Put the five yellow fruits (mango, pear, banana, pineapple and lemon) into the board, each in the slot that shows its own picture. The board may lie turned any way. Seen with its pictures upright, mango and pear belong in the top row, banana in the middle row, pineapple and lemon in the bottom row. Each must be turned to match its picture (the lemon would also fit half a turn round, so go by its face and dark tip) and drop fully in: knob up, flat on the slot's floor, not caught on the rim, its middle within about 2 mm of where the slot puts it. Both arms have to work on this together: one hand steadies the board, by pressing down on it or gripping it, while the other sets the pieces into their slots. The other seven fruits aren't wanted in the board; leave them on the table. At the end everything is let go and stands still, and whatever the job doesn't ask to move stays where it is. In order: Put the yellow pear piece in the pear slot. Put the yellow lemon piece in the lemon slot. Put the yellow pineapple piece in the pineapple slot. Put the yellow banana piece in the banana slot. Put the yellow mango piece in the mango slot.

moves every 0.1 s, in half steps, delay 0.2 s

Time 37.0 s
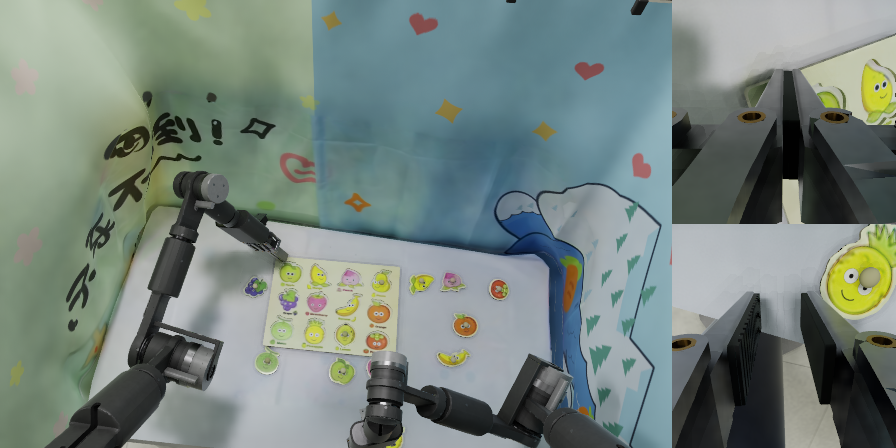C561 R521821299499600502598501521022e588780303 L473826407550587497582452469000e419768331

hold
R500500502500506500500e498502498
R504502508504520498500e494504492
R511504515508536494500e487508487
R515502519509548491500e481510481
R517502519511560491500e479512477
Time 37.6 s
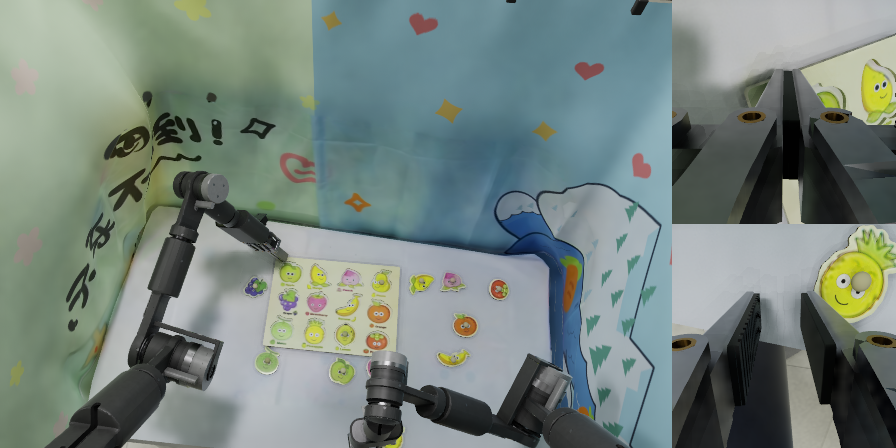C561 R522821301501600505600498506022e587781302 L473826407550587497582452469000e419768331

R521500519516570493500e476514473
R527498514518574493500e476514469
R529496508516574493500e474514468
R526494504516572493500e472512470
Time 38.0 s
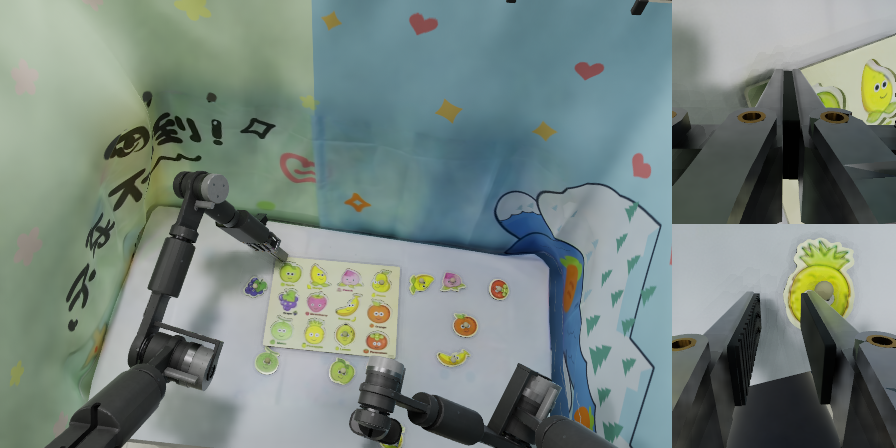C561 R528821306513598513589495455022e582783297 L473826407550587497582452469000e419768331

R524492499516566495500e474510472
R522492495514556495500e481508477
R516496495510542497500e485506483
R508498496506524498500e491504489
